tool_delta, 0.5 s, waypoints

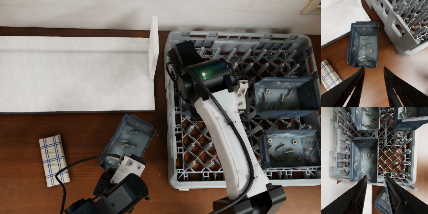R 201 720 261, 41 90 17, 5 16 -99, 40. L -7 820 89, 22 82 53, 90 4 -43, 41. Camera 953, 10 94 33, 99 -10 0

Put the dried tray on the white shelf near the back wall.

R493502512496501498501 L501506506501501505499
